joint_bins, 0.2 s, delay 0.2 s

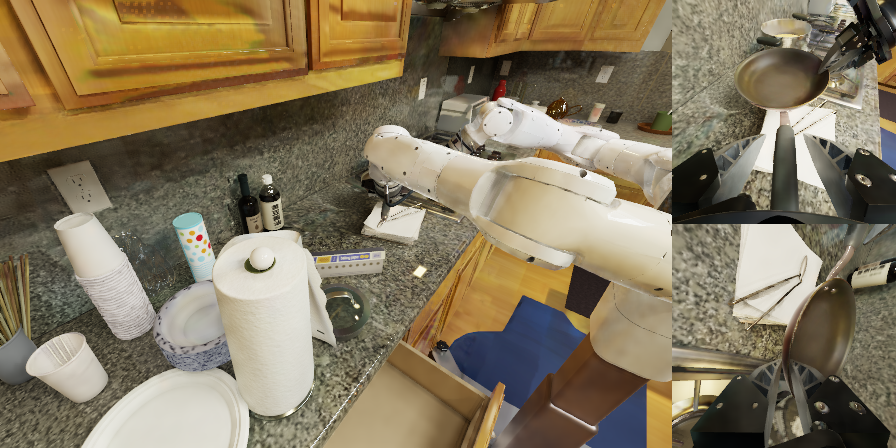R joints -16 -31 29 -97 -13 10 69, 585 -226 132, 57 20 -79, 72 35 60, 8. L joints 161 66 -153 -60 -86 29 -42, 608 -37 155, 27 -66 -70, -93 -38 0, 48. Camera 290 682 580, 48 -67 -57, -81 -58 0

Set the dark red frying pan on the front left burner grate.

128 128 128 128 128 128 128 0 122 131 143 128 115 120 129 8
